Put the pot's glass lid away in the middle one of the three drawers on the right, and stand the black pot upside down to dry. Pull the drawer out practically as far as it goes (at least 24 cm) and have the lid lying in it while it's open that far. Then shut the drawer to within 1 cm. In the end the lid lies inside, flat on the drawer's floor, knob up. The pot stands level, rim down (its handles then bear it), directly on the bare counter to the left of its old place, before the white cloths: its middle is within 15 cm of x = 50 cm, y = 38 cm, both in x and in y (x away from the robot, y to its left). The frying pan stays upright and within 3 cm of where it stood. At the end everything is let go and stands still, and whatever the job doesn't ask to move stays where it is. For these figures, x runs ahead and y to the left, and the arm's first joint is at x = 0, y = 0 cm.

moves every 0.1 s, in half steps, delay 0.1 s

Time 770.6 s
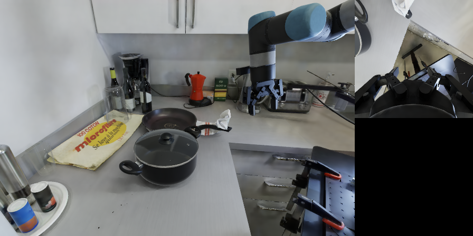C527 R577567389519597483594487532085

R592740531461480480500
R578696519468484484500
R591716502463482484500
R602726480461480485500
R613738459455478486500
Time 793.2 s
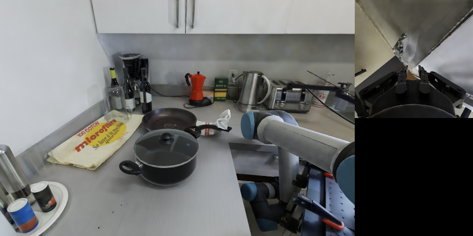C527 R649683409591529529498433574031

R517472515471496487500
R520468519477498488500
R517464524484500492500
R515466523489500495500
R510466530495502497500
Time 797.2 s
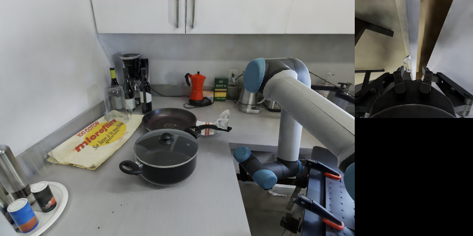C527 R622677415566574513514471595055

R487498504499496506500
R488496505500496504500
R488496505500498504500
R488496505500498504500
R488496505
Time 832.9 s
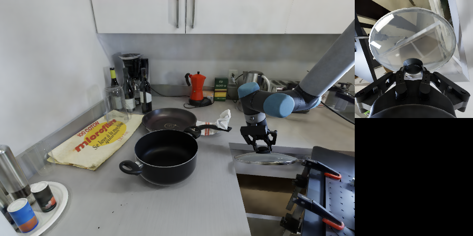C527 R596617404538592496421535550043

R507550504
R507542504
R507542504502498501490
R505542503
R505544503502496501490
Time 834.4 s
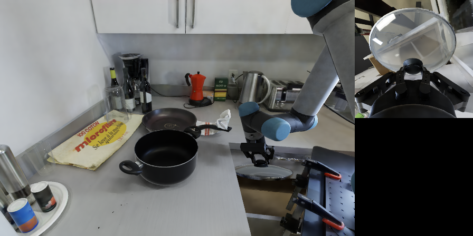C527 R598637405537593500419533549043

R504542505
R504544505
R504548505503500499490
R504550506
R504540505
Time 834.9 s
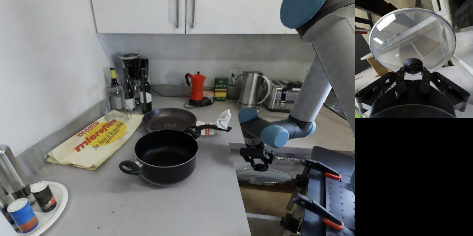C527 R599643406538593501419533549043

R504540506
R504542506503502499490
R503544508
R504548509504502500490
R504550509
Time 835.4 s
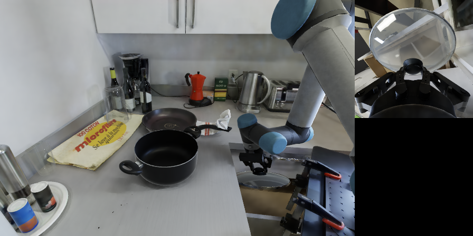C527 R599649406538592502419532550043

R504540506
R504540506502504501490
R504542506
R504544509503504499490
R504548509
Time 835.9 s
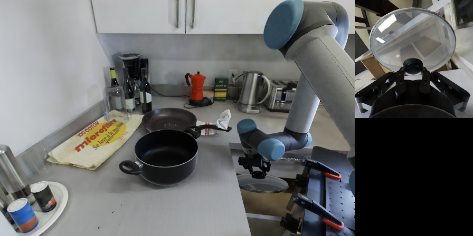C527 R600655407538592503420532551043

R504550509504504500490
R504542509
R504542509504504500490
R506542510504506500490
R508544511505506498490
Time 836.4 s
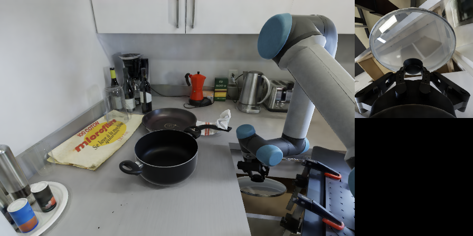C527 R600662408538592504421531553043

R507546513505506498490
R509548513505506498490
R506540510504504497490
R508540511504506497490
R508540511504506497490
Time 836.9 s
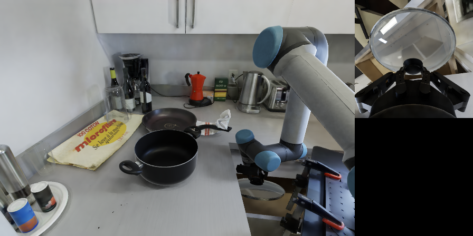C527 R601668410539592505423530556043

R510544512505506498490
R512546513505508498490
R512548513505508498490
R511538510504506500490
R512538508504506497490
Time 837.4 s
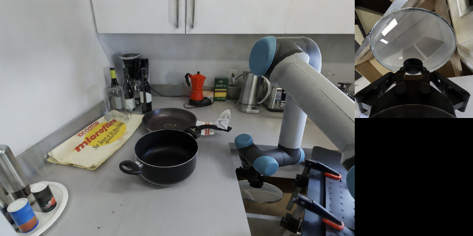C527 R603675411540591506425529559043

R513538509504508497490
R516542508504508497490
R518544509504510497490
R520546510504510497490
R516538508504508497490
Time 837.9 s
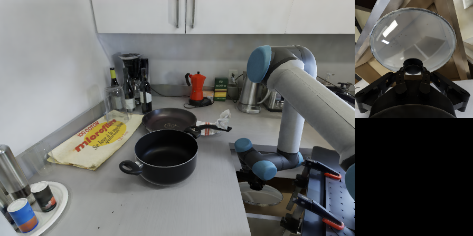C527 R605680413541591506428529562043

R517538506505510498490
R517540506505512498490
R520542505507514499490
R521544506508514497490
R521546506508514497490
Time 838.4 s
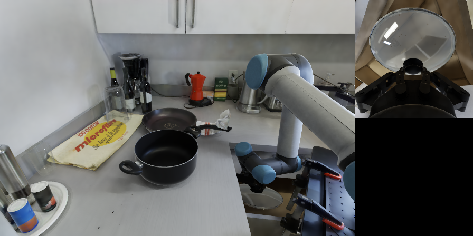C527 R607686414543590506431528567043

R517538506505512498490
R518538505508514497490
R519538503508516497490
R521540502510520498490
R521544502513522497490
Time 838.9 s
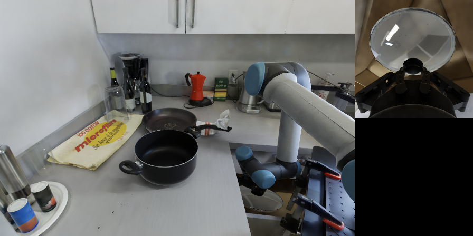C527 R610692414544590506437526573043

R521544502513522497490
R524544501513526496490
R526542497513530496490
R529542497514534494490
R524534497512528495490
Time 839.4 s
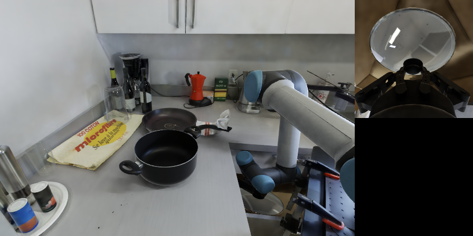C527 R613698415546588506447522582043

R524534497513534493490
R523532494513536493490
R522530493512536495490
R522530491514540494490
R522528491514542494490
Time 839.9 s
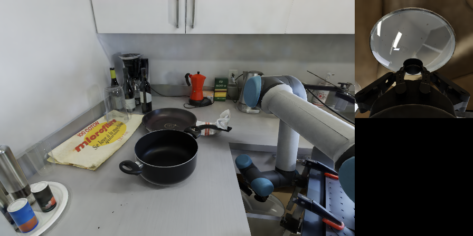C527 R617703414550586504463518591043

R521524490514540494490
R521522490517542493490
R521518490517542493490
R519516489515540492490
R519514489515540492490
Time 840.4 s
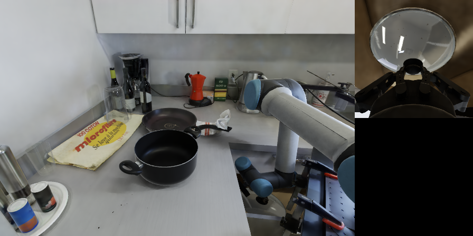C527 R620706413553585500484510598043

R517514488513538493490
R515512488513538493490
R512510490510530494490
R511512492507524495490
R507512495505516496490
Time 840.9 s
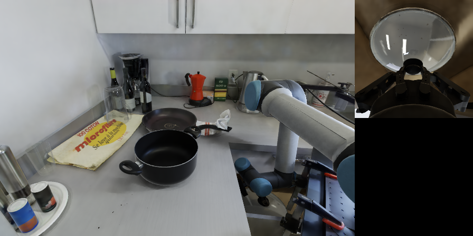C527 R622708411556583495504504600043

R506514496504510497490
R504514497503508499490
R504514497501506498490
R504512497
R502512496500504500490
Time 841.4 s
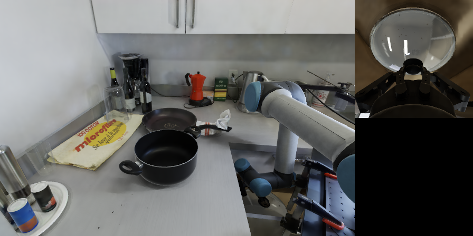C527 R623709411556582493510501600043

R502510496
R501510498500504500490
R501510498
R501512498501504498490
R503512499
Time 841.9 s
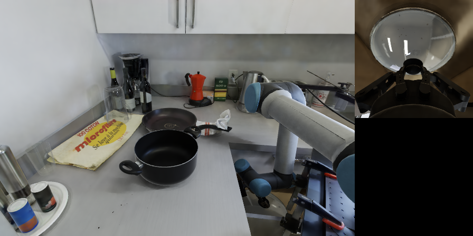C527 R623710411556582493511501599043

R504512497501504498490
R504512497
R502510496501504498490
R502510496
R501508498500504500520
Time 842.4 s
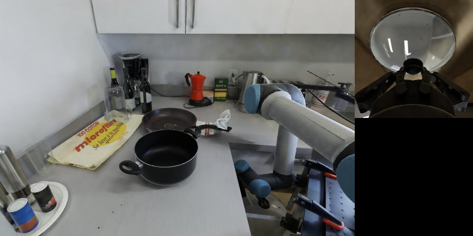C527 R623712411557582492513500599043

R501506498500502500520
R501504498500502500520
R501504498500502500520
R501502498500500500520
R501502498500500500507
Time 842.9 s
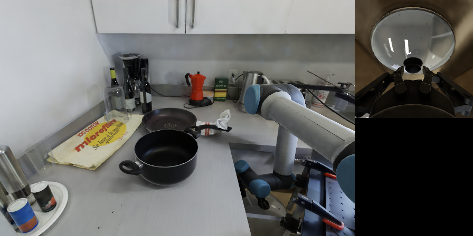C527 R623712411557582492514500599060

hold
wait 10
R495488497
R492478494
R488466492498502499500
R486458493
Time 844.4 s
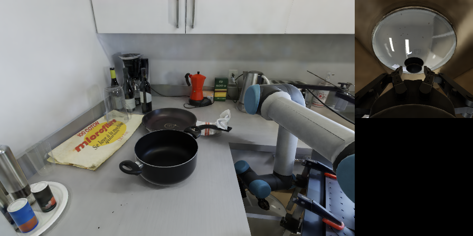C527 R623712410557582492514500599063

R485460495
R487460491498502499500
R487460486496504498500
R489458481495506497500
R491458478495508497500
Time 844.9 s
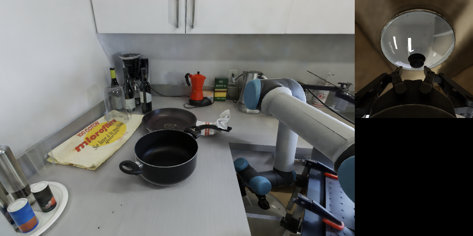C527 R622707408558581490516502599063

R492462480495506497500
R494466477495508497490
R496468473494508495490
R498468470494510495490
R499466466492512494490
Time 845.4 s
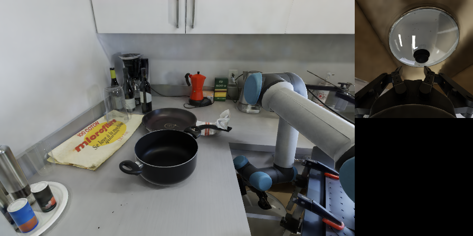C527 R621702404559580484519505598061

R499470470494510495495
R499470470494512495491
R498470470494512495491
R497468467491512495491
R497466467491514495490
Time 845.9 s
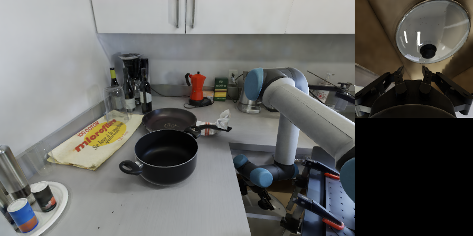C527 R621698398560577478525508596051

R497470471493512496500
R495470470493512496489
R493470470493512496489
R492468467493514496489
R493466465491514495490
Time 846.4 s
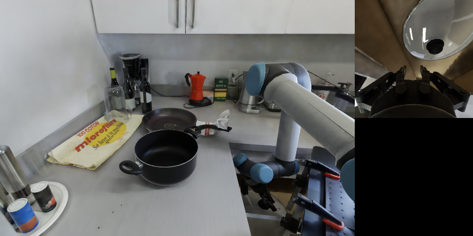C527 R621694393560574470532512594040

R493470470493512496495
R492468471493514496488
R490468470493514496488
R489466470493514496489
R488466467492516498490
